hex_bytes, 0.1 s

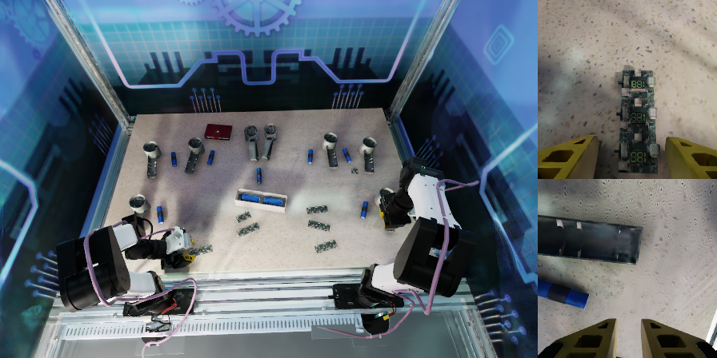R 365 812 362, -3 100 -1, 4 -1 -100, 17. L -249 888 292, 73 66 19, 26 0 -97, 46. Camera 901, 0 84 54, 100 0 0

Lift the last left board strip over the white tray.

800800800800800800D417FE7F87FD8058048099A7
